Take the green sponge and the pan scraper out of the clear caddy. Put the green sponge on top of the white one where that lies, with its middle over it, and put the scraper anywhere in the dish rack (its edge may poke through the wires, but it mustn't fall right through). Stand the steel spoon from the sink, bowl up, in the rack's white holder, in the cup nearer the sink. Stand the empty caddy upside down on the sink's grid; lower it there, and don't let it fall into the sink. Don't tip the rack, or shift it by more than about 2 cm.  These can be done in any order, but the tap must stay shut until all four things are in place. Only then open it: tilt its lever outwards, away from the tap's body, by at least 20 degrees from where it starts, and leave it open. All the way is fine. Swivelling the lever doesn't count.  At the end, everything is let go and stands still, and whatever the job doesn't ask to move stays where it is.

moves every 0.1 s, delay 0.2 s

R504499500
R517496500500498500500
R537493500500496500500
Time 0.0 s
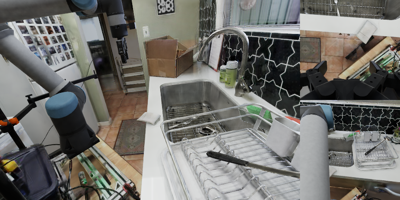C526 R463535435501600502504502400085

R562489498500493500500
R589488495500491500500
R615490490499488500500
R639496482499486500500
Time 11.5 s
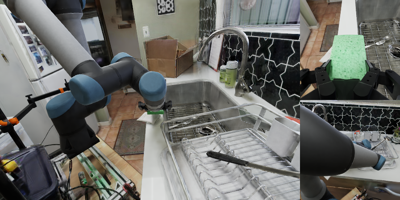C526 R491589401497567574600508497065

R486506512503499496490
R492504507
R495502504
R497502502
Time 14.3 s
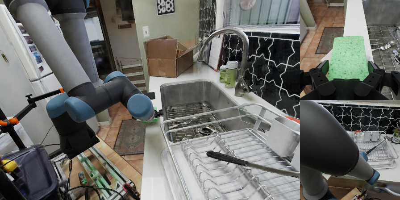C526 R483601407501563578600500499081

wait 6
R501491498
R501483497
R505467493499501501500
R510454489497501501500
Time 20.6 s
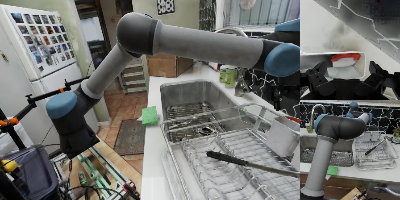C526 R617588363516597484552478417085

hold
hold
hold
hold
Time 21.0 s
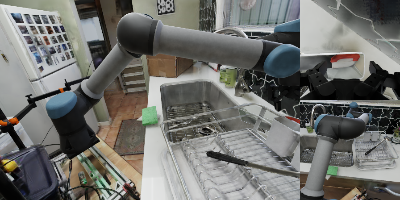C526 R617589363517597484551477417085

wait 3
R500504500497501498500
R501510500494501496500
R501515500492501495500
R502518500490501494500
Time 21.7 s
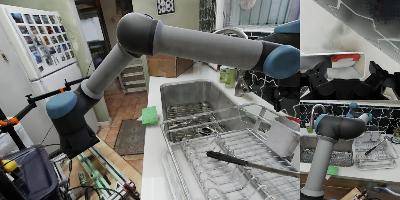C526 R617590363517597483551477417085

R502519500492501495500
R501520500494501496500
R501520500496501497500
R500519501
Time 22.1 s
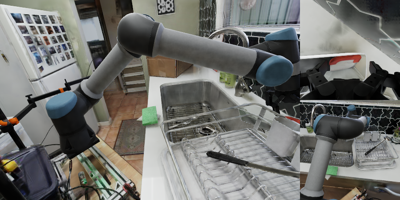C526 R617594362520595476550469419085

R500517501
R500516501
R500514501
R500513501
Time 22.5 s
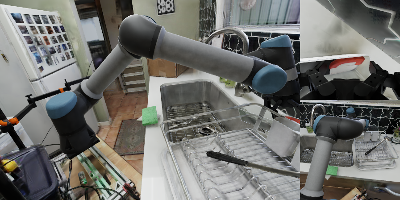C526 R617598362522594474549466419085

R498512502
R496511503
R494510505
R492509506
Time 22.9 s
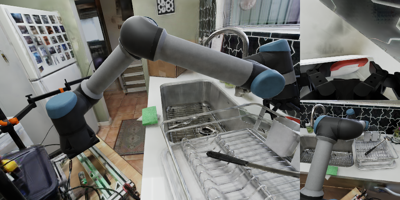C526 R617601362522594473548466419085

R492507507505499500500
R492503507509499499500
R494500507514498498500
R495497506518498498500
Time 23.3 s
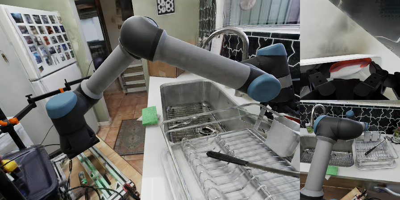C526 R615604363522594474549467419085

R495495505521497497500
R496494504522497497500
R495494504523497497500
R495494504523497497500
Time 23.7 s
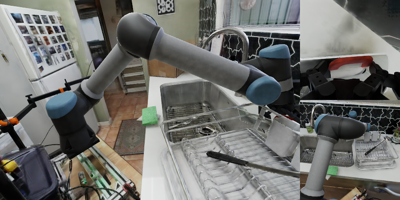C526 R613605365523597488550478416085

R497494503518498498500
R498494502512499498500
R499494501507499499500
R500494500503500499500
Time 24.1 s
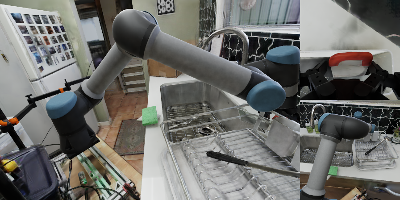C526 R612605366525597506552492415085

R500494500501500499460
R501494499501500499460
R501495499500500499460
R501496499
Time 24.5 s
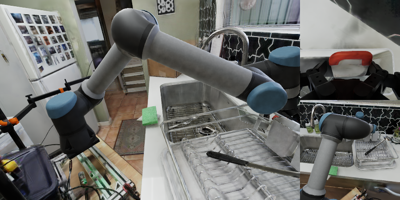C526 R612605366525596510552495415085

R501498499500500500460
R500499500500500500460
R500500500500500500460
R500500500500500500460
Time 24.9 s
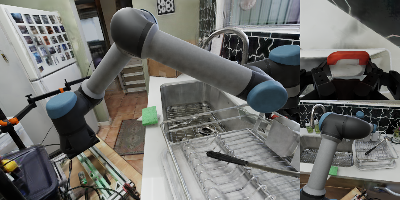C526 R612604366526596511552495415073

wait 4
R500493500
R500486500
R500471500
R501459500
R501448500
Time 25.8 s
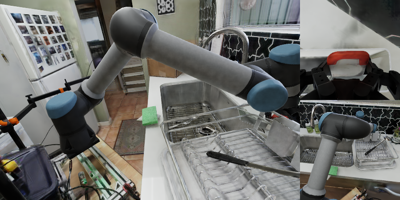C526 R612603366526596511552495415073

R500441500
R497430497499501501490
R494421495499502502490
R491412492499503503490
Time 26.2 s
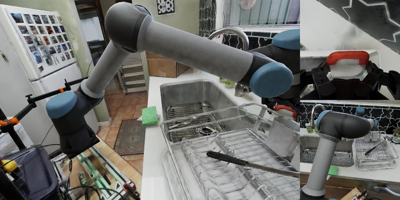C526 R612592366526596511552495415073

R492430493499503503490
R490426492499503503490
R490430492499503503490
R490429492499503503490
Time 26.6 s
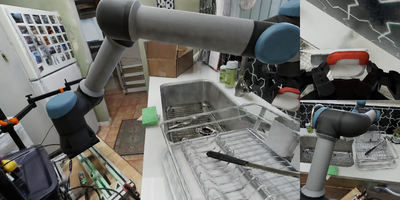C526 R610573365524597510550496414073

R491438493500503503490
R492448494500502502490
R495464496
R497477497
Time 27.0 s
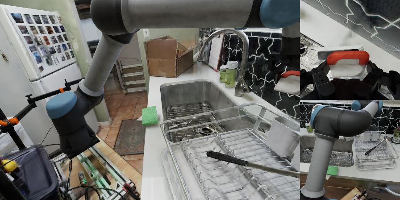C526 R608557363522597509549497413073

R498487498
R499492499
R500496499
R500497499
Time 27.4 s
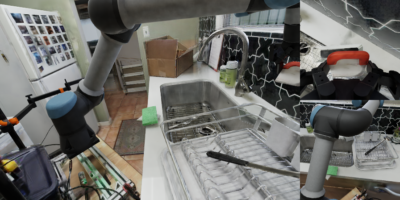C526 R607551363521597509548498412073

hold
hold
hold
hold
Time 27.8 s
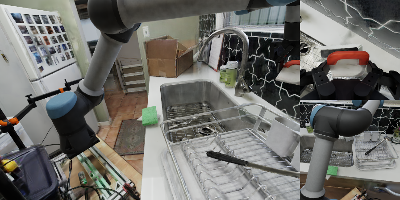C526 R607550362521597508548497412073

hold
R489507492499503504490
R458521473497511512490
R416538451494521524490
R377550435492529533490
R392543445493524529490
R382541447492524530490
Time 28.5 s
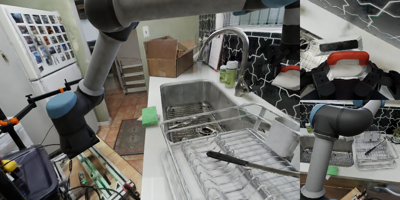C526 R598554357513599505541499409073

R400532460493519525490
R426523472495514518490
R451515483497509512490
R472509492498505507490
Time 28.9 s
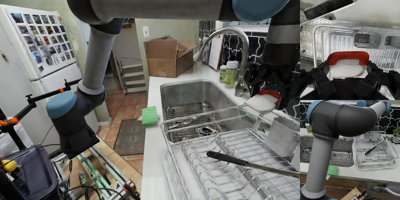C526 R572563344489599498521501402073

R485505497499502504490
R492503499
R496503500
R498502501
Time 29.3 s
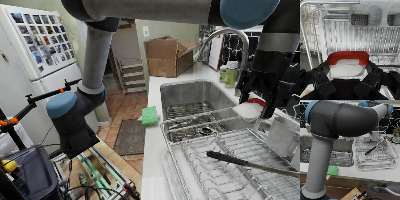C526 R563566341482598497516500401073

R499502501
hold
hold
hold
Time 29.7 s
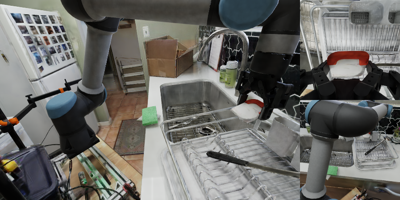C526 R562566341480598497515500401073

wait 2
R501506500
R501512500
R501518501
R501522501
R501525501
R501526501
R501527501
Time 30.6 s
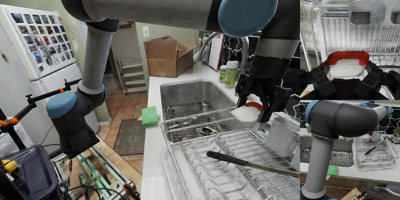C526 R562569341481598497515500401073

R501525501
R501526501
R500526500
R500527500
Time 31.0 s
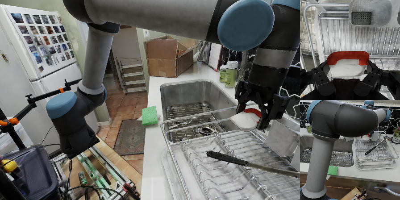C526 R562575341481598497516500401073

R500527500
R500528500
R500528500
R500528500
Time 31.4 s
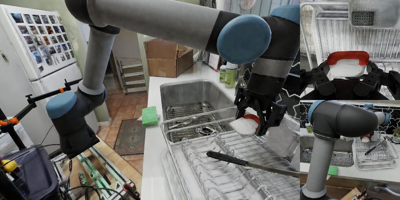C526 R562580341481598497516500401073

R500525500
R500525500
R500526500
R500527500
